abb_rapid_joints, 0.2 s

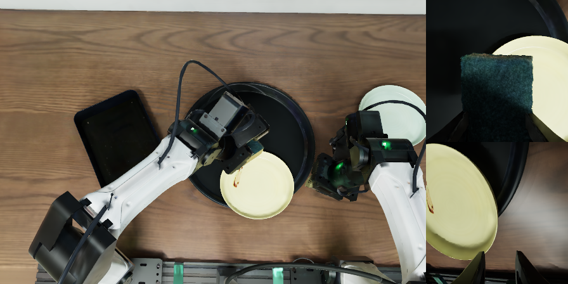R joints 0 75 52 -67 -19 21, 202 -194 125, -1 31 -95, -35 -89 -29, 23. L joints -40 94 67 -37 14 10, 276 -27 132, 18 -44 -88, -80 -59 13, 40. Camera 31 22 915, 32 2 -95, 3 -100 -1
T_ROB_R: MoveAbsJ [0.2,74.9,52.0,-66.9,-18.7,21.2], vmax, fine, tool0;
T_ROB_R: g_MoveTo 23.4;
T_ROB_L: MoveAbsJ [-39.9,93.8,66.7,-37.1,13.6,9.6], vmax, fine, tool0;
T_ROB_L: g_MoveTo 40.1;

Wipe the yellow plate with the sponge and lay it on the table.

T_ROB_R: MoveAbsJ [2.2,73.5,51.3,-67.4,-19.2,20.0], vmax, fine, tool0;
T_ROB_R: g_MoveTo 23.0;
T_ROB_L: MoveAbsJ [-41.3,94.5,67.1,-37.2,15.3,8.9], vmax, fine, tool0;
T_ROB_L: g_MoveTo 0.0;
